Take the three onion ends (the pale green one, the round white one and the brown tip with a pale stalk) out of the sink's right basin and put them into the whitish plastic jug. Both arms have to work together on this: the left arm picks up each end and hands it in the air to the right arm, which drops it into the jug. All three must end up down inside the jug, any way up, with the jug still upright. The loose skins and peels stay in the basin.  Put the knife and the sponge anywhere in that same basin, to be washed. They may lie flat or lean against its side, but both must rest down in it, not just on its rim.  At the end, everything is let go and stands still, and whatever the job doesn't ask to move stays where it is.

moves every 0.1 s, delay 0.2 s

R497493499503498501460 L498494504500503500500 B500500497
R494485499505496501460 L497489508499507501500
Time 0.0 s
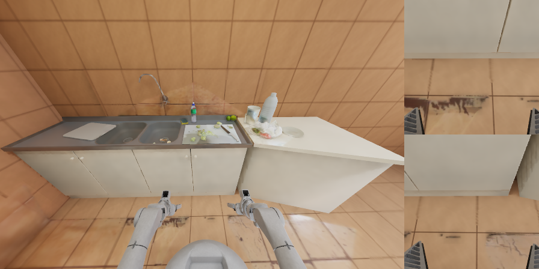C533 R561713349497586552600503502119e553609228 L447715348498587550600501502118e439609230 E500533

R488472497510491502460 L493476517498514502500
R483461496514488503485 L489466524498519502500
R482455492516486503494 L482459531498522503500
R480453491517485504500 L481457532498523504500
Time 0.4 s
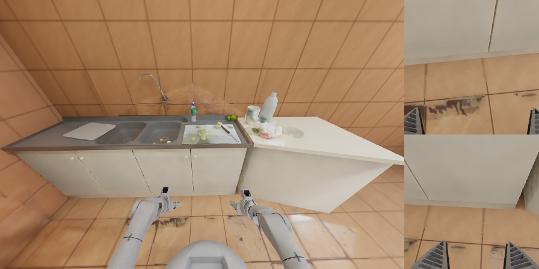C533 R557703350490579560599504510062e557608220 L447709352505588548599501488118e430607236 E500533

R480452490518484504500 L478454535499523504500
R482452491518485503500 L478454535499523504500
R481452491517485503500 L475454532498523504500
R481452492517485503500 L475451532499523504500
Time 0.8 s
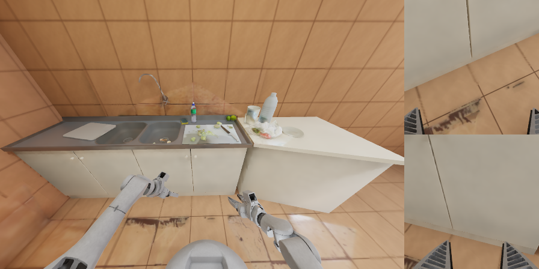C533 R549684348472561574595504532059e567603205 L444693363518589541589502455118e409596253 E500533

R481451493518485503500 L471449524500523504500
R481452492518485504500 L471448516500523503500
R482451493518485504500 L470448507499523503500
R482450493518485503500 L470447502499523504500
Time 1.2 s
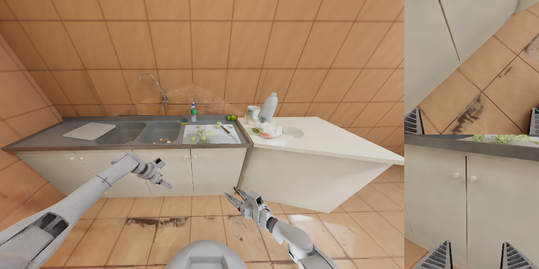C533 R541663345453539579585498552059e575599198 L437676370528592529569502427118e395575268 E500533

R481449494518485503500 L470448501500522504500
R481448496518485504500 L472451500500521503500
R482447497519485504500 L476460500499518502500e492461511
R483447497519485503500 L481467501500515502500e495463511
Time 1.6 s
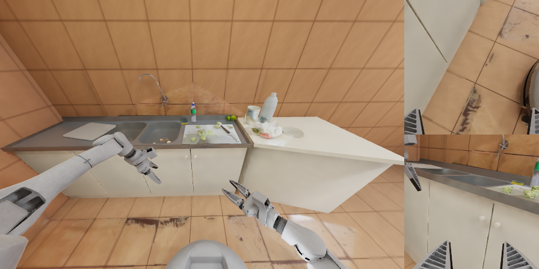C533 R533643342434517574573487568059e581599200 L428656368533593516541501409118e388558274 E500533

R482447497519485503500 L482465506502511502500
R480447496519485504500 L486470504501510501500
R482449497519486504500 L489475502500509501500e499465511
R484452498518487503500 L488471508502507501500
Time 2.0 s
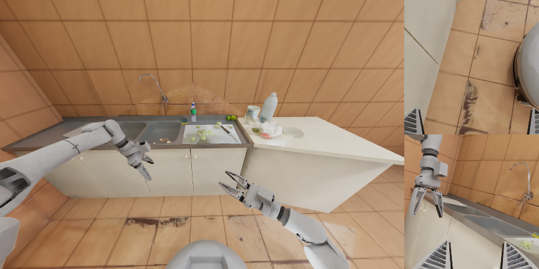C533 R525622340420495559558472577059e584602211 L422646366533594506521499402118e386545278 E500533

R488464499513490502500 L490472511503506500500
R492475500509494501500 L493479506502506500500
R496487500505497501500 L496485506502503500500
R499495500 L498490506
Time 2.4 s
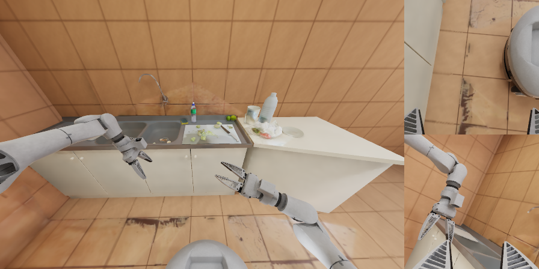C533 R519606338412481543547459578059e586605222 L418640365532595502510498401118e386535281 E500533

L500497502
hold
R499498500
R499498500
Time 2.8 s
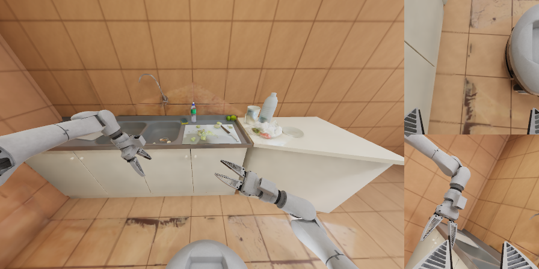C533 R519604338411480541546457578059e586606225 L417637367532595503509500400118e386532282 E500533

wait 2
B505502499
B509504500
B514506500
B517508500
B519509500
B520509499
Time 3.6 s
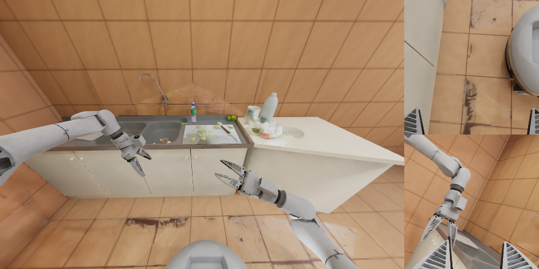C533 R519604339411479541546457578059e585606225 L417637367533595503509500400118e386532282 E500533

B520509499
B520509500
B520509500
B520509500
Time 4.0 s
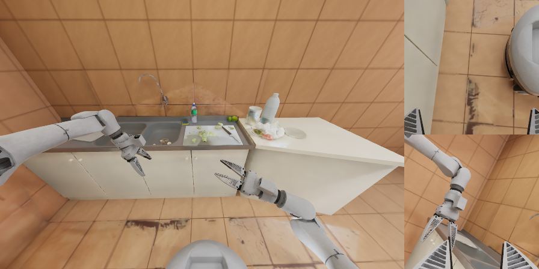C533 R517602341411479542546457577059e583604227 L416635370533595503508500400118e384530285 E500533

B520509500
B520509500
B520510500
B520510500
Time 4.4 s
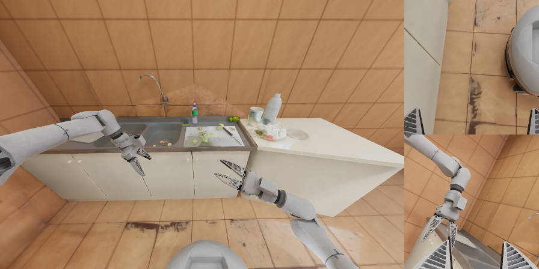C532 R518607342411479541546457578059e585609229 L416640370533595503509500400118e386535285 E500533

B520510500
B520509500
B520509500
B520509500
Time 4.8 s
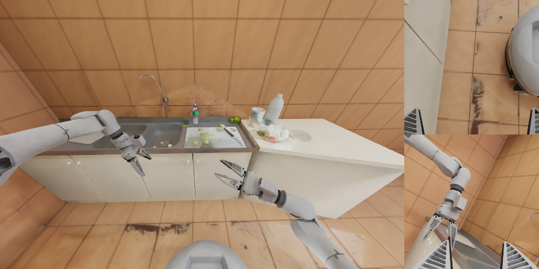C532 R519603343411479540545457578059e588605230 L418636370533595503510500400118e388531285 E500533

B520509500
B520509500
B520509500
B520510500
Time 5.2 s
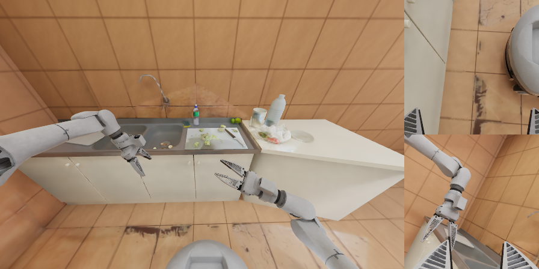C533 R517602340411479541546457577059e584604226 L416635368533595503509500400118e385530283 E500533

B520510500
B520510500
B520509500
B520509499
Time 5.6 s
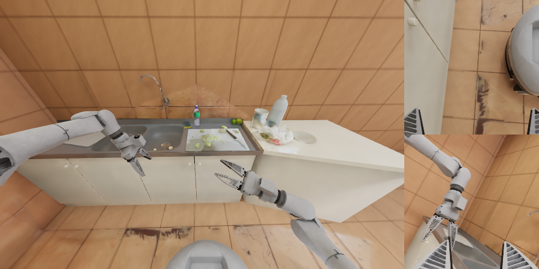C533 R517603341411479540545457578059e585605228 L415636369533595503510500400118e385531283 E500533

B520509500
B520509500
B520509500
B520509500
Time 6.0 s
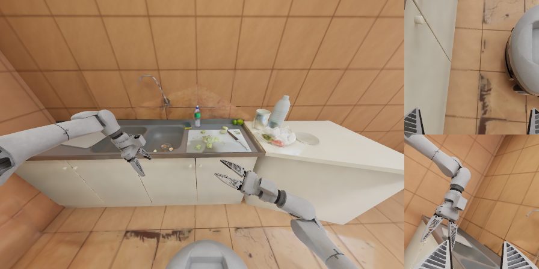C533 R517603339412479543547457577059e582605224 L416636369533595502507500400118e384531285 E500533

B520510500
B520510500
B520510500
B520509500
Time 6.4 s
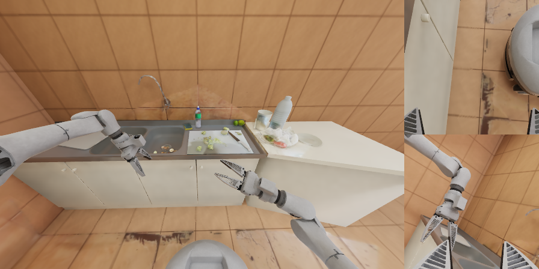C534 R518605341411479540545457578059e586607228 L416638368533595503510500400118e386533283 E500533

B520509500
B520509500
B520509500
B520509500
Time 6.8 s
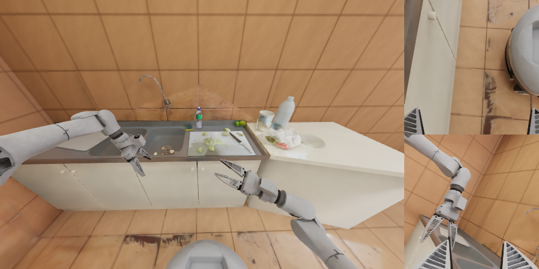C532 R515601342411479542546457577059e581603229 L414633371533595503508500400118e382529287 E500533

B520509500
B520509500
B520510500
B520510500
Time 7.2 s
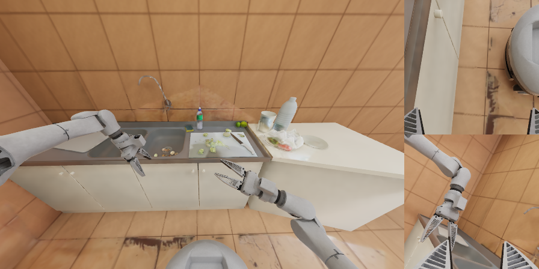C533 R519605339411479541546457578059e586607226 L418637367533595503509500400118e387533283 E500533

B520510500
B520509500
B520509500
B520509500
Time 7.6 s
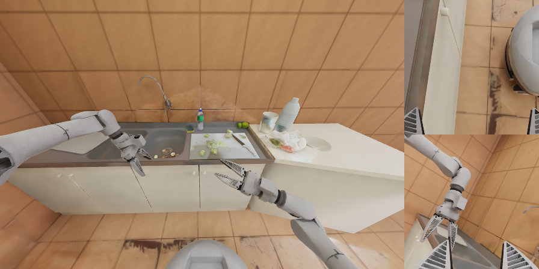C533 R520603340411479540545457578059e587606227 L418636368533595503509500400118e387532283 E500533

B520509500
B520509500
B520509500
B520510500
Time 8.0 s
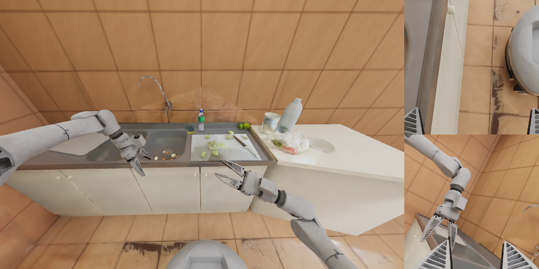C533 R519602341411479541546457578059e586604228 L417635368533595503509500400118e387530283 E500533

B520510499
B520510500
B520509500
B520509500
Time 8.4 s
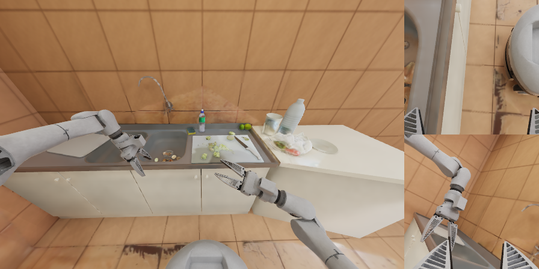C533 R518603341411479541545457578059e586605228 L416636369533595503509500400118e386531284 E500533

B520509500
B520509500
B520509500
B520509500
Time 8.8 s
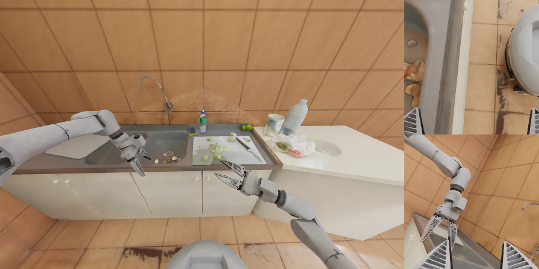C533 R517603341411479541545457578059e584605228 L415636369533595503509500400118e384531284 E500533

B520510500
B520510500
B520510500
B520509500
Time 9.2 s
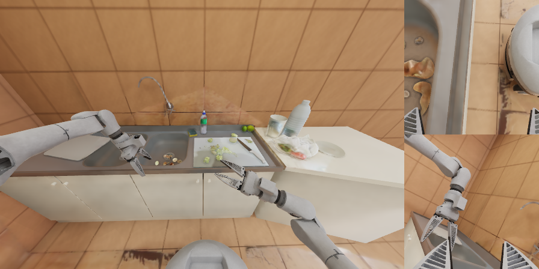C533 R519604339411479540545457578059e586606226 L417636367533595503509500400118e387532282 E500533

B520509500
B520509500
B520509500
B520509500
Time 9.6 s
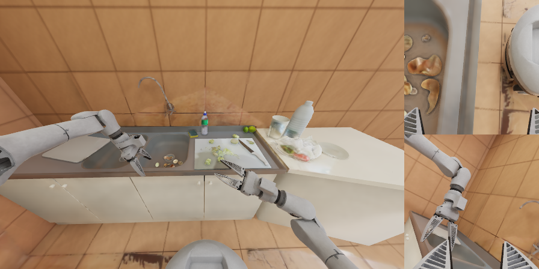C533 R517603340411479541546457577059e584605227 L416636369533595503508500400118e384531284 E500533

B520510500
B520510500
B520510500
B520509500
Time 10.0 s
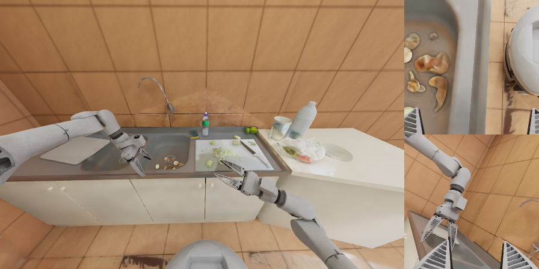C533 R517605338411479540545457578059e585607225 L416638366533595503509500400118e385533281 E500533

B520509500
B520509500
B520509500
B520509500
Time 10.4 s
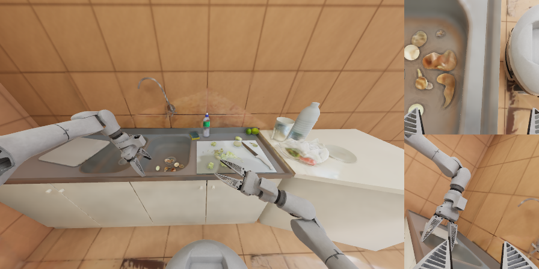C533 R517607339411479540545457578059e585609227 L415640366533595503510500401118e385535280 E500533

B520509500
B520509500
B520510500
B520510500
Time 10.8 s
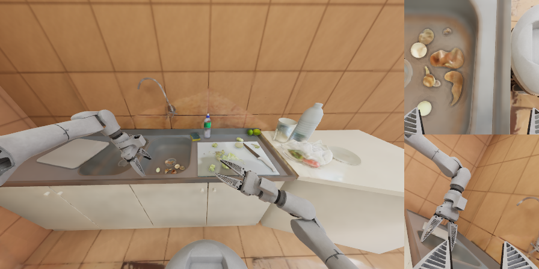C533 R518603340411479541546457577059e585605226 L417636368533595503509500400118e386531283 E500533

B520510500
B520509500
B520509500
B520509500
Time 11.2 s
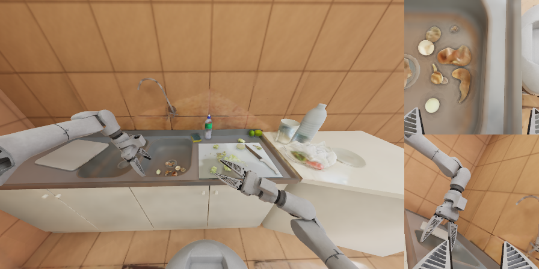C533 R521604342411479541546457577059e588606228 L419637370533595503509500400118e388532285 E500533

B520509500
B520509500
B520509500
B520510500
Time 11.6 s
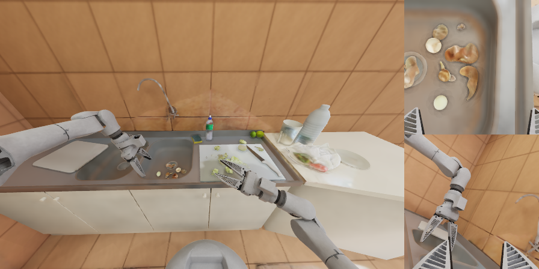C533 R518601342411479542546457577059e584603228 L417634371533595503508500400118e385529287 E500533

B520510500
B520510500
B520510500
B520509500
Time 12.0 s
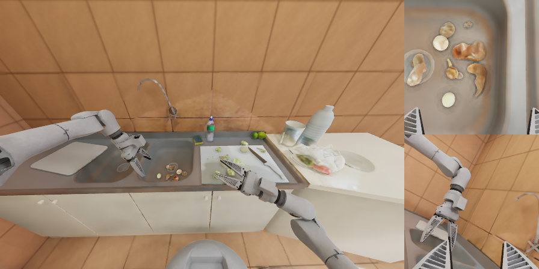C533 R518600341411479541546457578059e585602228 L416632369533595503509500400118e386528284 E500533

B520509500
B520509500
B520509500
B520509500
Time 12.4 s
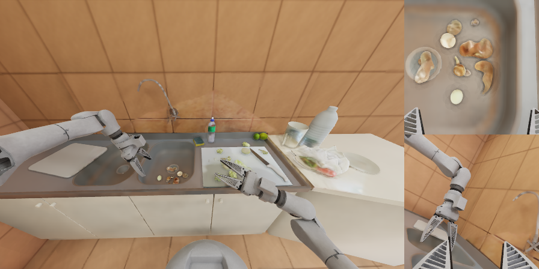C533 R517600340411479541546457578059e585602227 L416633368533595503509500400118e385528283 E500533

B520509500
B520509500
B520509500
B520510500
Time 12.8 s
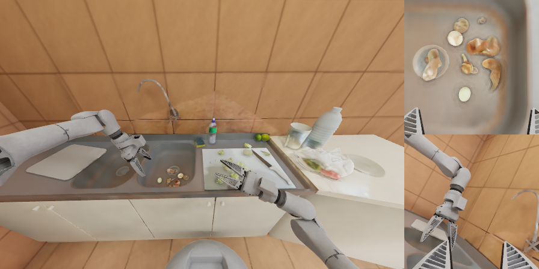C533 R516602338412479543547457577059e581604223 L415635368533595502507500400118e383530283 E500533

B520510500
B520510500
B520509500
B520509500
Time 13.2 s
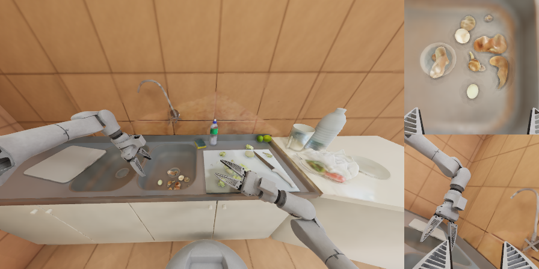C532 R520605338411479540545457578059e588607225 L418638366533595503510500400118e388533281 E500533

B515507500
B511505500
B507504500
hold
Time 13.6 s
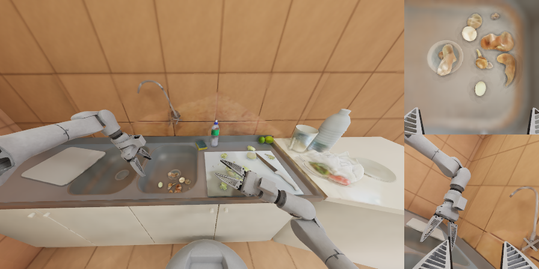C533 R517603342411479541546457577059e583605228 L415635370533595503508500400118e384531285 E500533

hold
hold
hold
L501503499499497501460
L502505499499493501460
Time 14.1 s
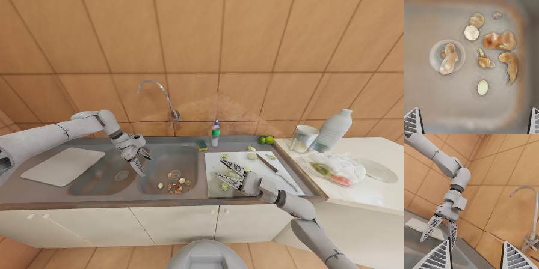C533 R520602336411479541546457578059e586604222 L418635364533594503509500400118e387530279 E500533

L503510498498487502460
L503513497497483503473
L505515496497481503483e499496499
L505515496497481503500e500497501
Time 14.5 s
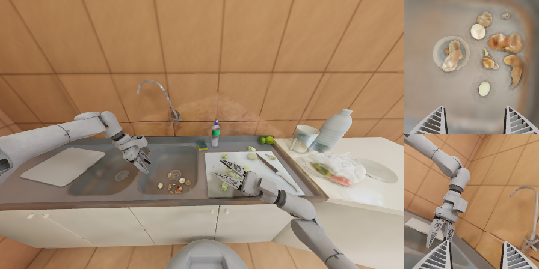C533 R520602336411479541546457578059e586604222 L419638364530595505521499402058e387530278 E500533

L503510500498480503500
L505513499497480503500
L506517495496479504500
L508517495497479504500
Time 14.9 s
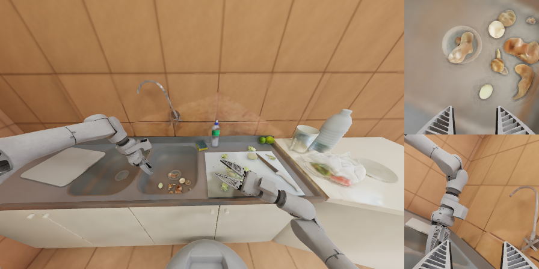C533 R520602336411479541546457578059e586604222 L421643363524597509548497412047e387531279 E500533

L507517494496480503500
L506518492496481503500
L504516493496485503500
L503516491496489502500
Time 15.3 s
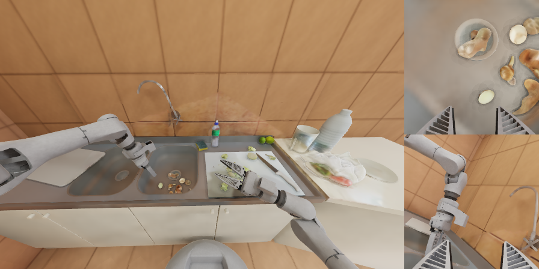C533 R520602336411479541546457578059e586604222 L424649364517598513572497430047e389535282 E500533

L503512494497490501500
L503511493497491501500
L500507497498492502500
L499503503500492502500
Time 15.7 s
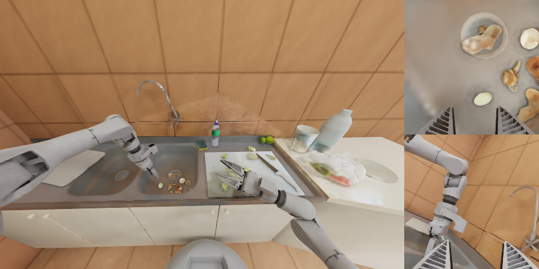C533 R520602336411479541546457578059e586604222 L426654361513599511582495444047e391539284 E500533

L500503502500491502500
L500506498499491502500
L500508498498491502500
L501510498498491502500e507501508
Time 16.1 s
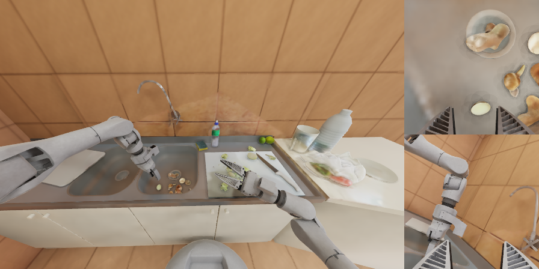C533 R520602336411479541546457578059e586604222 L427656361510599511589496454047e393539287 E500533

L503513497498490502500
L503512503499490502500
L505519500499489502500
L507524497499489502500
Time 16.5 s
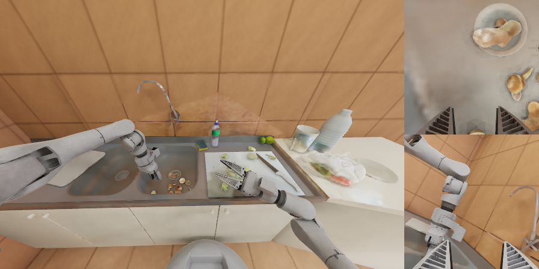C533 R520602336411479541546457578059e586604222 L428661360506599510594498467047e395540290 E500533

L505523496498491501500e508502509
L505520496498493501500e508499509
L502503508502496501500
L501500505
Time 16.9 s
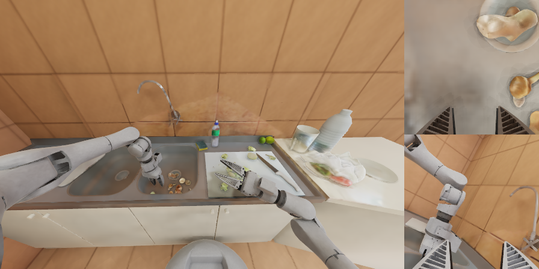C533 R520602336411479541546457578059e586604222 L430670358502600507598499480047e398544292 E500533

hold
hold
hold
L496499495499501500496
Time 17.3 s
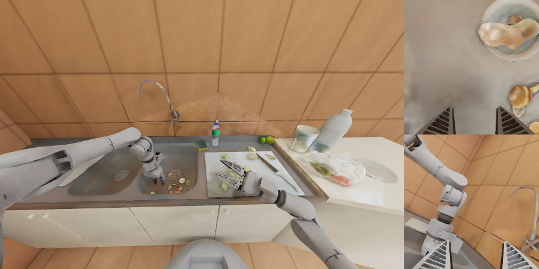C533 R520602336411479541546457578059e586604222 L431670360502600509598500483047e399543293 E500533

L494498490
L488497481498503501500
L485496474497504501500
L484499472497505500500
L483502474497505501500e489489489
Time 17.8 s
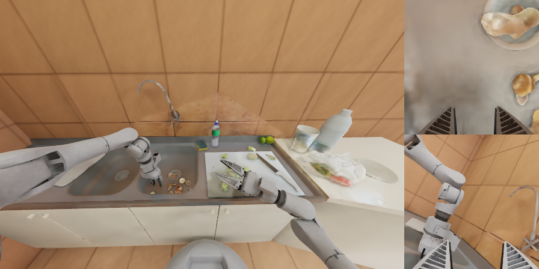C533 R520602336411479541546457578059e586604222 L428669355501600507598500480043e396542290 E500533

L487504480498503501500e494490494
L492501494500502500500
L495500500
L498500499
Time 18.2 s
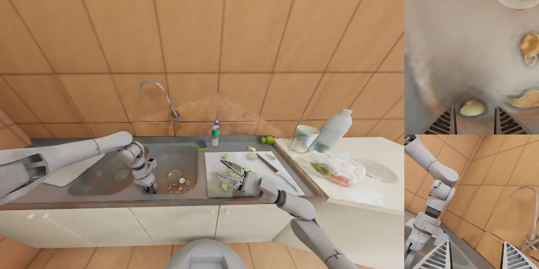C533 R520602336411479541546457578059e586604222 L423671345501600503597499474043e393539287 E500533

hold
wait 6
L500503500500499501500
L500506500500498500500
L503510501500497499500
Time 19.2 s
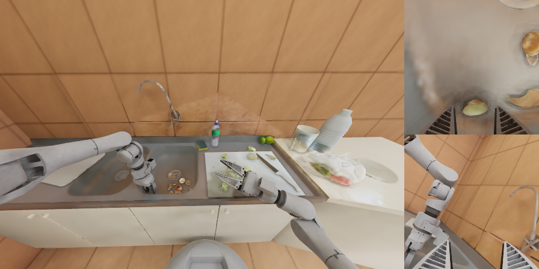C533 R520602336411479541546457578059e586604222 L422671345501600503597500474043e392539286 E500533

L502514501500497500500
L502514500
L503512500
L502509501e503498505
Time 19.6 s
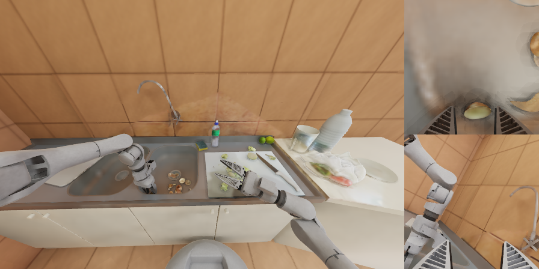C533 R520602336411479541546457578059e586604222 L422675345500600503597500477043e393540287 E500533

L502508501e503497505
L502502508
L501503505
L501502503501500499495
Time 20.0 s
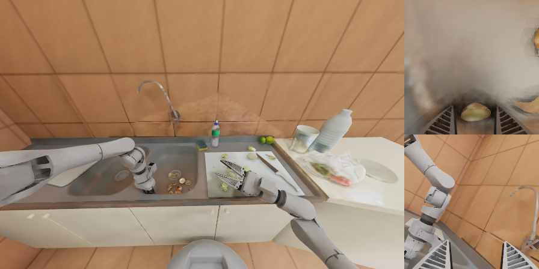C533 R520602336411479541546457578059e586604222 L422679344500600502597500477043e394541289 E500533

L501502502501500499495
L501501501500499500494
L502501501500499500494
L503501501500500499494
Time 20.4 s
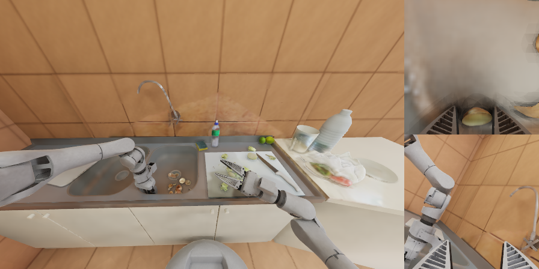C533 R520602336411479541546457578059e586604222 L422679345501600503597500477038e394541289 E500533

L502501500500500499494
L500500501500500500495
L500500501500500500495
R501501499500500499489 L500495500500500500507
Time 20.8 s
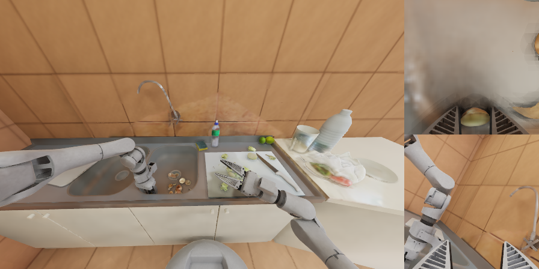C533 R520602336411479541546457578059e586604222 L423679345501600503597500477033e395541289 E500533

R501501499499500499489 L500489500
R502502498499500499494 L502472500500501498500
R503503499 L502458501500501496500
R502502500 L502444503501502493500
